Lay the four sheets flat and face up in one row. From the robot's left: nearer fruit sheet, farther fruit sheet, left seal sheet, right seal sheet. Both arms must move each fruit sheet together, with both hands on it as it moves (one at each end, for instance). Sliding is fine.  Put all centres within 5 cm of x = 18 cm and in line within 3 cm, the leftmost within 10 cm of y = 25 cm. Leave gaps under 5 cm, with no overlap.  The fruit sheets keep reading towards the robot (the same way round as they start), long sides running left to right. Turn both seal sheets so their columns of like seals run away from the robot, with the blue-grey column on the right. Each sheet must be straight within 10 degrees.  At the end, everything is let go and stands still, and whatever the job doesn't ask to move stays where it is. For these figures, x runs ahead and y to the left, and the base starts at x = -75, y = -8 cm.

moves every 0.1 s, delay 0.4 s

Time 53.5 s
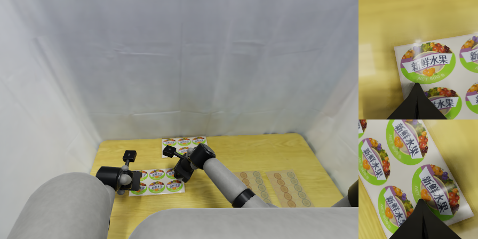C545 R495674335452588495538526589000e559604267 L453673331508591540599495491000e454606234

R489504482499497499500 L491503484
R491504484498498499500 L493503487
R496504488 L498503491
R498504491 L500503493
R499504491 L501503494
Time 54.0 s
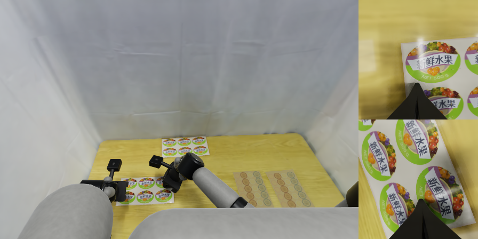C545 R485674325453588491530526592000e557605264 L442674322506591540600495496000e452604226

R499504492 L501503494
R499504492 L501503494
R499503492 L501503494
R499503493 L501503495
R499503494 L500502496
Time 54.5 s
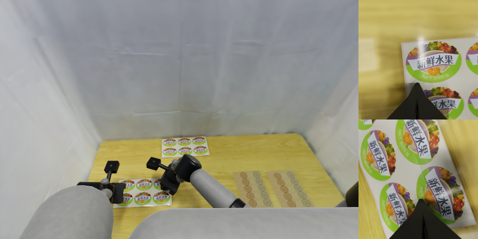C545 R483674323453588490530526592000e556605264 L441674320506592540600495496000e451604225

R500503495 L500502496
R500502495 L500502497
R500502495 L500502497
R500502495 L500502497
R500502495 L500502498
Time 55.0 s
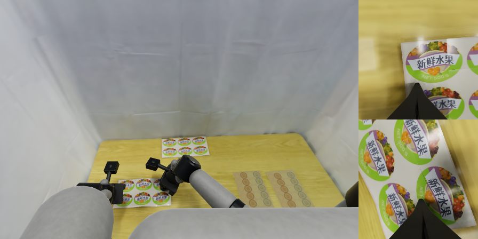C545 R483674323453588490530526592000e556605264 L441674320506592540600494497000e451604224

R500502495 L500502498
R500502495 L500502498
R500502495 L500502498
R500503495 L500502498
R500502496 L500502498
R500502496 L500502498
R500502495 L500502498
R500495495 L500495498
R501488496 L500488498
R502484500 L502483501
R504480509502501501500 L502478509503501501500
R513474522506505502500 L512470527507504501500
R522470533508508503500 L521467537509506501500
R534476545510513504500 L533469551511509501500
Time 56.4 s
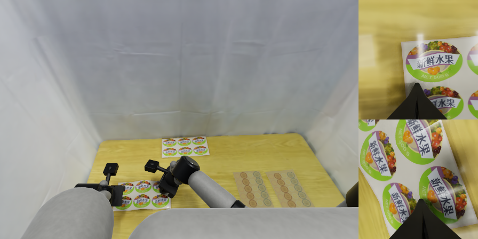C545 R482673320454588487530529591000e557605263 L441673317507593536600494498000e451603224

R542482552512517504500 L536470562514510502500
R542489551512518505500 L538477565515510502500
R539492549512517505500 L535483564514509502500
R539494552513518504500 L536487564514510501500e498497543
R535492555514518505500 L537487566515510500500e501496545
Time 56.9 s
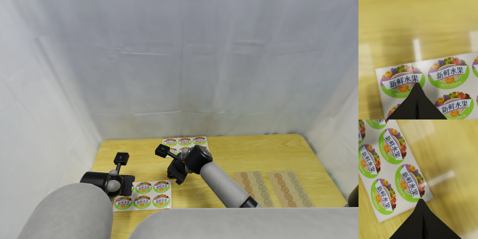C545 R492662333450586504542520589000e561606262 L453665327512590542599492487000e451604229

R534495554513517505500e487499507 L535490564514509500500
R535501551512517504500e488498512 L536492562514509499500
R529503544510515502500 L533494554512508498500
R523502539509512502500 L527496546510507498500
R511498528507507502500 L517496533507505499500
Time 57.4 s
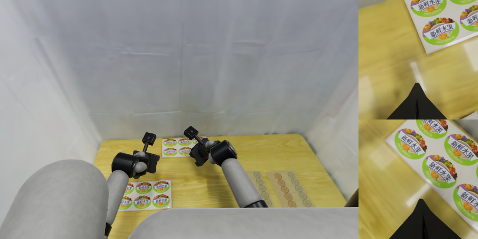C545 R514663358451579537567507574000e558608257 L474665353522581555595496468000e451604247

R508498519505504501500 L510495522505503499500
R502495512504502501500 L505491516505501500500
R503492509503502501500 L503489513504501500500
R502489509 L502486512504501500500
R503489509 L501487511503501500500
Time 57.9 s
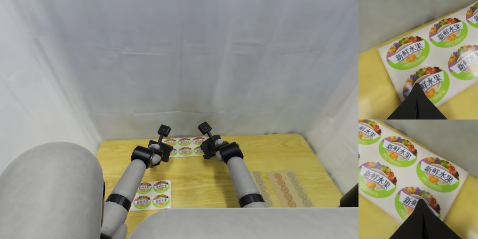C545 R525669373459573554580501560000e553607262 L486670370530573561591498459000e457603261

R503490509 L501487511503501500500
R503490508 L502487512503501500500
R502492506 L501489509
R501493505 L501493505
R501496503 L501497502
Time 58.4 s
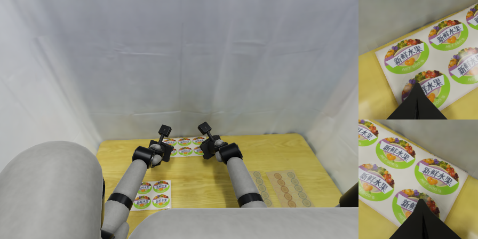C545 R526670373459572555581501559000e552607263 L487670371530573562591498458000e458603262

R501498501 L500498501
L500498501
L500498501
L500498501
L500498501
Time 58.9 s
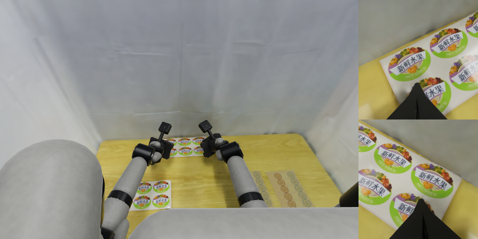C545 R526668375459571557581500558000e552607263 L487668373530572563591499458000e458603263

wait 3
R500506502 L500505502
R500511504 L500511504
R499514503 L500514503
R498512502 L500514501
R499509502 L499510501
R500507501 L497508501
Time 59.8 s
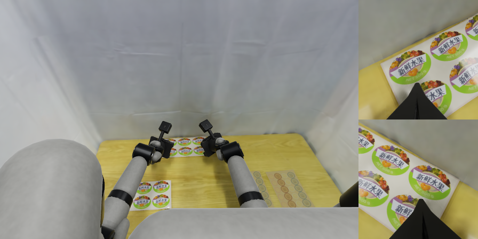C545 R526669376459571558581499558000e552607264 L487668374531571563590499457000e458602264

R501507500 L496508500
R503509499 L495509499
R503509497 L495508497
R503507496 L495508496
R503507496 L496507496
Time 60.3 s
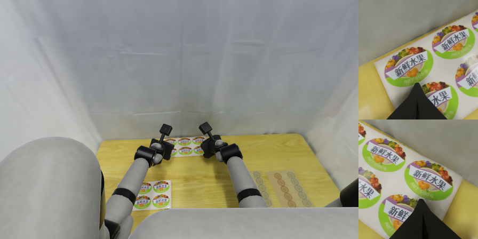C545 R527673377459570558581499558000e552606267 L487673375531571563590499457000e460602266

R503507496 L495507495
R503506496 L495507495
R503506496 L496507496
R502505496 L496505497
R501505496 L496504497
R500504497 L496504497
R500504497 L496504497
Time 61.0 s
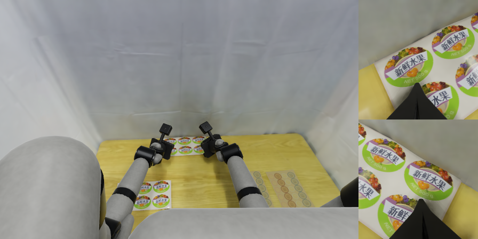C545 R527673379458570558581499559000e552605268 L487673376532570564590499457000e461602267

R501503497 L497504497
R501503497 L497504497
R501503497 L497504497
R501503497 L497503497
R501503497 L497503497
R501503497 L498503497
R501503497 L497503497
R501503497 L498503497
R501504497 L498503497
R501504497 L498503497
R501503497 L498503497
R503504494 L500504494
R505505491 L502504492
R510505484495499499500 L507504484496502501500
R515505478493498498500 L512504478493504501500
R517505474489496496500 L516504474490506501500
R516505472486495496500 L518504472487507500500
